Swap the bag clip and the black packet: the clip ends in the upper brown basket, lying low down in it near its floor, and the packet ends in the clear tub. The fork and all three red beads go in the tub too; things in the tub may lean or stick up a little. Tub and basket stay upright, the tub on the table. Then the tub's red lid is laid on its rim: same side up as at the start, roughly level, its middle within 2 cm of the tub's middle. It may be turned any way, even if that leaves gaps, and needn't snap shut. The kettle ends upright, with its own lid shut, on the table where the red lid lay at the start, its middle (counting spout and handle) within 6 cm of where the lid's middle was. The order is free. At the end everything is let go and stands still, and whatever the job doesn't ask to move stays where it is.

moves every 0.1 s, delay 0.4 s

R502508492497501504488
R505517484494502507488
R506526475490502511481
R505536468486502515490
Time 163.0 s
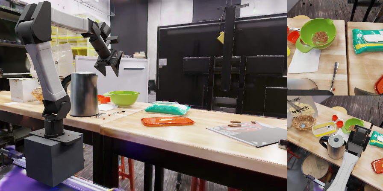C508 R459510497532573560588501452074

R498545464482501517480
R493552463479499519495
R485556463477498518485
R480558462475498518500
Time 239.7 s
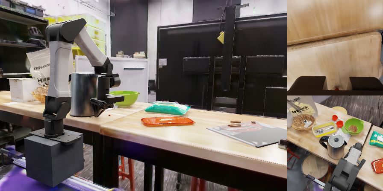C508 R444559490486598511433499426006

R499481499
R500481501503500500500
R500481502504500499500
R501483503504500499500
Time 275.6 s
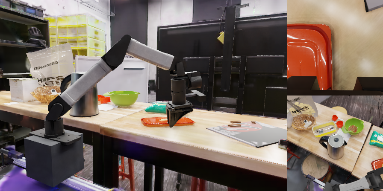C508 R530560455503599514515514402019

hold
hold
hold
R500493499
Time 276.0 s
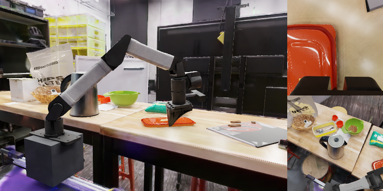C508 R530559456503599515515515402001

R500486499
R500477499
R500468499
R500467499
R497469499
R494479498
R493486498
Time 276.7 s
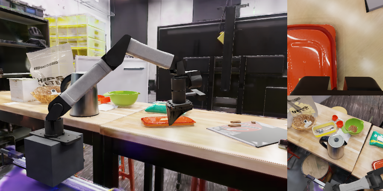C508 R530557456503599515515515402001

R494491498
R496491498
R498491499
R499492499
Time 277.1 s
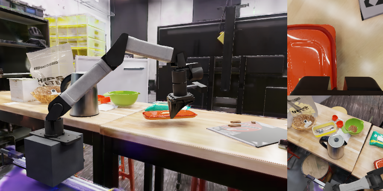C508 R531551456504599516515515402001

R500494499
R500497499
R500497500
R501497500
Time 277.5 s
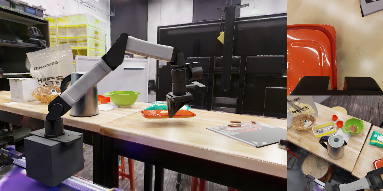C508 R530550456502599515515515402001

R502497500
R502498500
R501498500
hold
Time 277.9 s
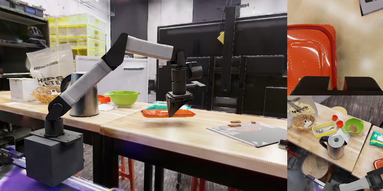C508 R530549455502599515515514402001

hold
R492495508
R483492516502500499499
R474488524503500498499
R471480532505500496499
R475474538507500492500
R479473539508501491500
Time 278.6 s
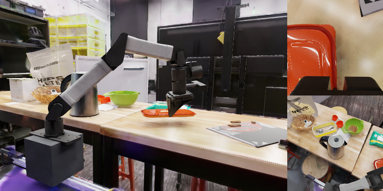C508 R529549455501599515514514402001

R479477538508502492499
R478481538508502494500
R476484540508502495499
R474485541508502496500
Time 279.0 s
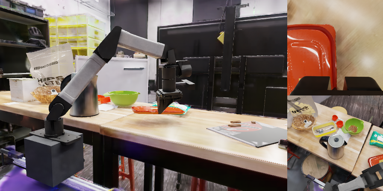C508 R517545463500599515516515402001

R474484542508502496499
R475484542507502496499
R475485542507502497500
R475487541507502497499
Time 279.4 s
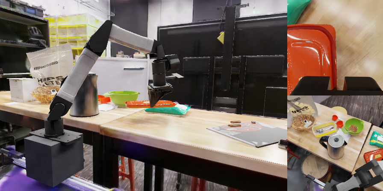C508 R509542472503598518516517403001

R475489540506502498499
R475489539505502498499
R475489540505502498499
R475488540505502497499
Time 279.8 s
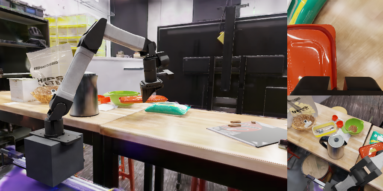C508 R501538484504598521517520404001

R476486540505502497499
R477485540505502497499
R479483541506502496499
R478484541506502497499
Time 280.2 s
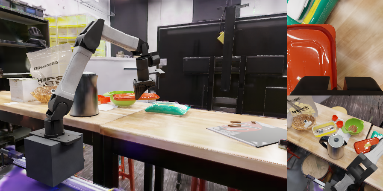C508 R491537495502597523518522404001

R476488540504501498499
R475491539504501499499
R473495538
R471502535500501502499
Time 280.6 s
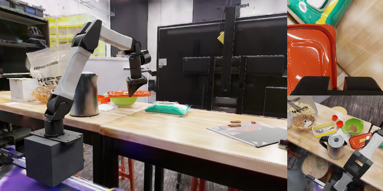C508 R482535506502597525520524405001

R469505533499500503499
R467505531498500503499
R465503528499499503499
R464503527499499502499
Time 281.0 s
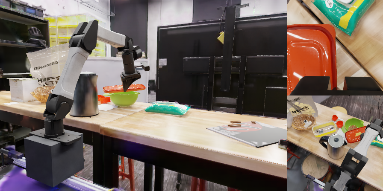C508 R474530518505595530523528407001

R463503526499498502499
R463504526499498502499
R462505524499498502499
R461505522498497502499
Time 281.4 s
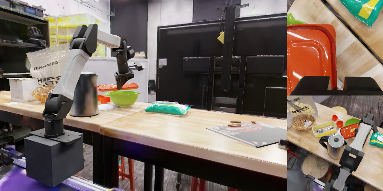C508 R464529528503595531525529408001

R460505520498497502500
R459505520499497501499
R458506517499496501499
R458506517499496501499
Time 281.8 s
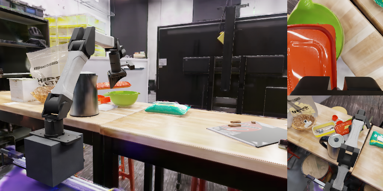C508 R452528537501595532530531410001

R458506517499496501499
R458506517500496501499
R457506514500496501499
R456506513500496501499
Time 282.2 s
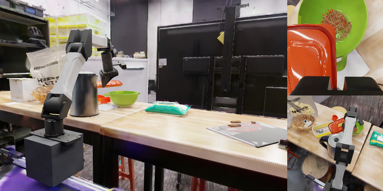C508 R437527543498594533536532412001

R456506513500496500499
R458507513500496500500
R470508509
R475508507499499500499
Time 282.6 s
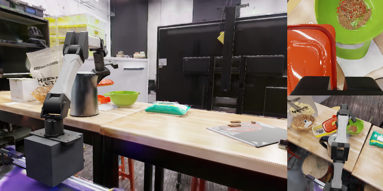C508 R426527548496594535541533415001

R479508506499499500499
R478508507
R479508506499499500500
R479509504
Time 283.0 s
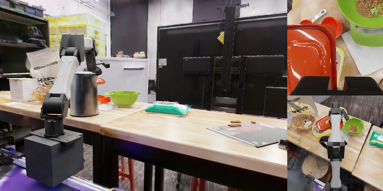C508 R413526551494593537546535419001

R483509503498499500499
R487509503
R488509503498499500499
R488509502
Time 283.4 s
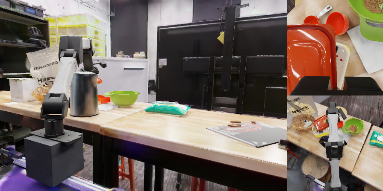C508 R408526553494592538548536420001

R486509502
R487509502498499500499
R490509501
R493510500
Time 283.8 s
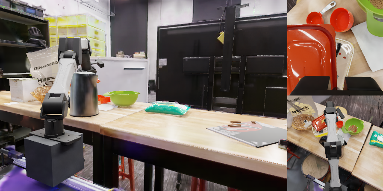C508 R404526554493592538549536421001

R496510500
R496510501
R496510501
R496509501
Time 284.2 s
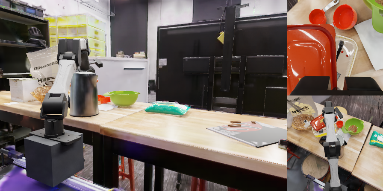C508 R402525555493592538550536422001

R497506500
R498501500
R499498500
R500498500
R500498500
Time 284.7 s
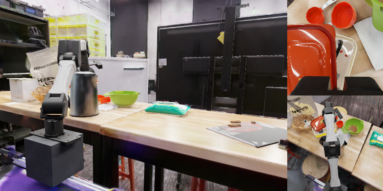C508 R401528555493593536550535421001

R500498500
R500498500
R500498500
R500498500
R500498500
hold
R501505498499500500499
R502512496497500500499
R503515494495500500499
R503511496497500500499
R503505500
R503509498498500500499
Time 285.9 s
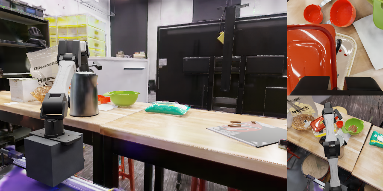C508 R401532553493595532550531419001

R503508499499500500499
R504509500499500500499
R504507501499500500499
R504503503
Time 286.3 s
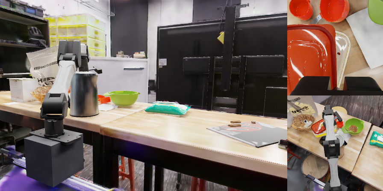C508 R401536552494596528550527418001

R503504504500500500499
R503507503
R503507503499500500499
R504508503
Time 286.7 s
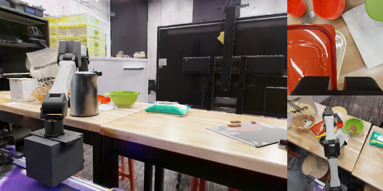C508 R401539550494597524550524417001

R504508503
R504508503
R503508503499500500514
R503508503499500500509
R503508503499500500508
R502508503499499500495
R502506502
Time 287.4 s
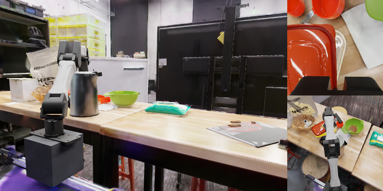C508 R401539550494597524550524417001

R502502502
hold
hold
hold
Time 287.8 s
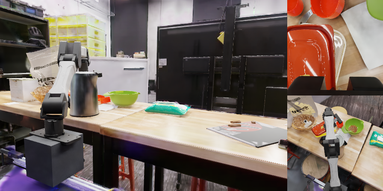C508 R401541550494597523550523416009

hold
hold
hold
hold
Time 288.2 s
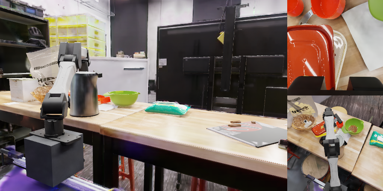C508 R402541551494597523550523417009

hold
R500491498
R502482496502500500500
R502466495506500501500
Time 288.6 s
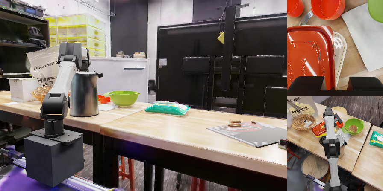C508 R402541551494597523551523417009

R501454492510500501500
R498444489513493499511
R495436489516486497511
R492441491516479495517
R489454489512476493510
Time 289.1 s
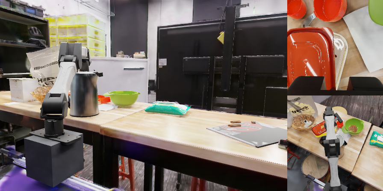C508 R403540551494597524551524417009

R488469485508474491518
R484475483506472490510
R484472481506471490516
R485468480506471489508
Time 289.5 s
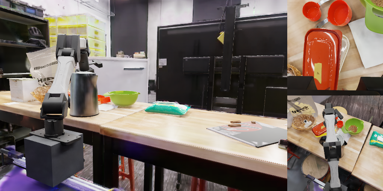C508 R404526548494594534560531426028

R488467478506472489514
R489466476505472489507
R491465474504472490511
R492465472504472490505
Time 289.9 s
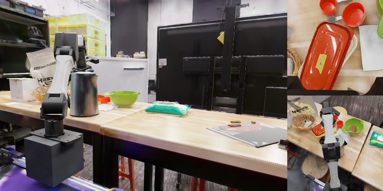C508 R401524545494593535580526445049

R494465472504472490508
R494466470503471490500
R493468469502471490505
R493469469502471490500
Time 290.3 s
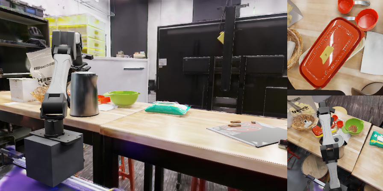C508 R399520541494593535594517472065

R494470468501471490500
R496469468501471490500
R497469468501471490500
R498470468501471491500
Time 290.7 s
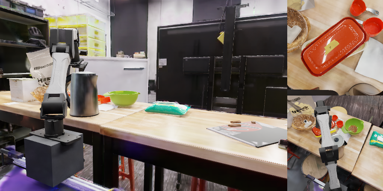C508 R399516536495594535600508494069

R498471468501471491500
R498472468501471491500
R499475467500471490500
R500480467499471490500
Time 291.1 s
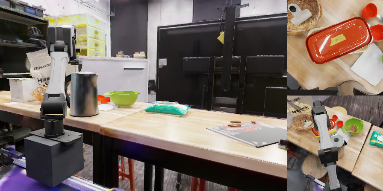C508 R399512530496595531597496524070

R501484466498471489500
R502487467498471489500
R503487469498471489500
R504487470498472489500
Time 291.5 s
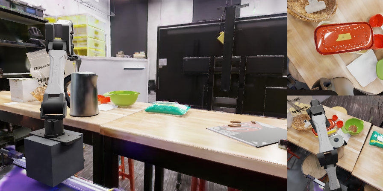C508 R399508526496595532588488545070

R504487471499472489500
R505488471499473489500
R503488475499479492500
R503488478500481492500
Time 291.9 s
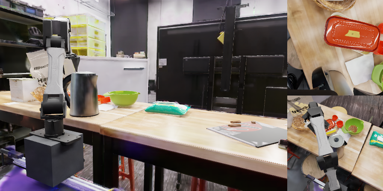C508 R401506520498596529572481567070

R504489479500483493500
R505491477499483492500
R504490480500486493500
R504489480500486493500
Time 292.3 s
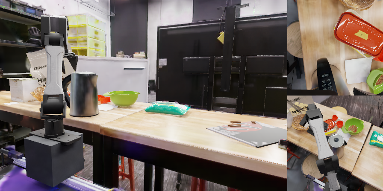C508 R402505516500596527552477582070

R505490479500486493500
R505490479500487493500
R505490481500491495500
R504490485501494496500
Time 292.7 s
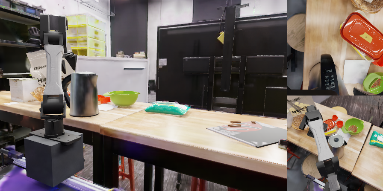C508 R403505514501597526537476590070

R503491486501497497500
R503492485501498497500
R503492485
R502492488
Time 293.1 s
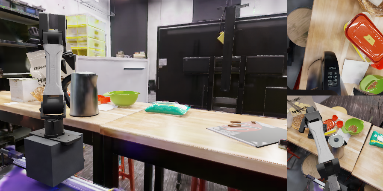C508 R403505512502597526528475593070

R501494493
R501499497
R500503499
R500503500
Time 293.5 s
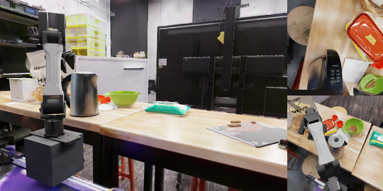C508 R404503510503596526526474593070

R499503500
R499502501
R499502501
R499502501
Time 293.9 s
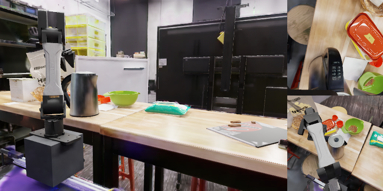C508 R404502508504596527525473593070

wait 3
R501511503496503500500
R503520504493506500500
R505529506490509500500
R507534507488511500500
R508533505489511500500
R508530503490510500500
R506526500491507500500
R505523501492505501500
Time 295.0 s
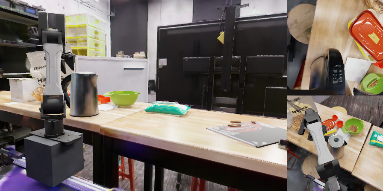C508 R404506509506597522527477593070

R505523500492504501500
R505522500492504501500
R503520500492503501500
R501519501493503501500
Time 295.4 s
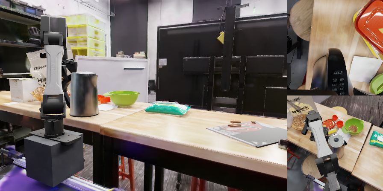C508 R406515510509599511533486593070

R501514500494503501500
R501510500496503502500
R501506500497503502500
R501505500498503503500
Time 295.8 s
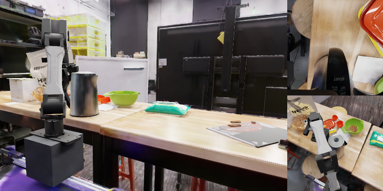C508 R407519511511599506534491594070

R501505500498503503460
R501505501498503503460
R501505501498502502460
R500504500498501501462
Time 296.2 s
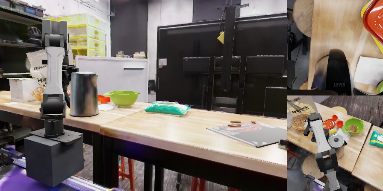C508 R407521511512599503534493594070

R500504500498501501463
R500504500498501501463
R502499495499500499490
R503495490501500497490
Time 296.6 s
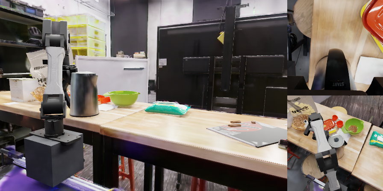C508 R407521511511599503535493593038

R505490484502499496490
R507486479503498494490
R507481475504496494490
R507475474506495494490
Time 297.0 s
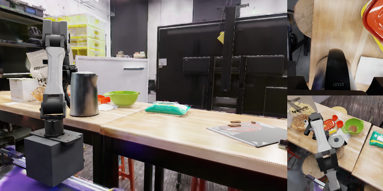C508 R407521511510599502535494593038

R506469473508494494490
R505463474510493495490
R505458476513492495490
R507454478515492496490
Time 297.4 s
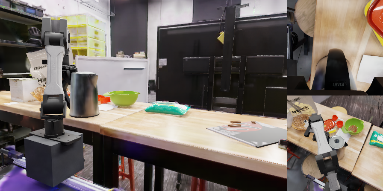C508 R408521507511599502535494594037

R508456483514493496490
R508460489514494496490
R508465494513495495490
R508468497512495495490
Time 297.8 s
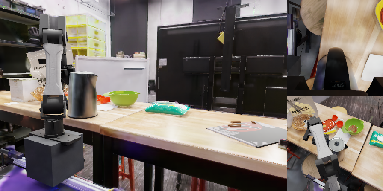C508 R407520500512599502531495595037

R508469497512495495490
R508469497512495495490
R508469497512496495490
R510472499511497495490
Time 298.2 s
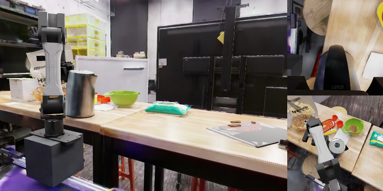C508 R408517497511599503530494595037

R513478500509499494490
R514485502506500494490
R512491503504501494490
R508495503502501496490
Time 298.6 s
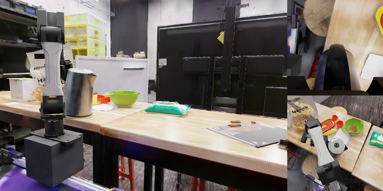C508 R406514496510599507526491596036

R504497502
R501497502
R500498502
hold
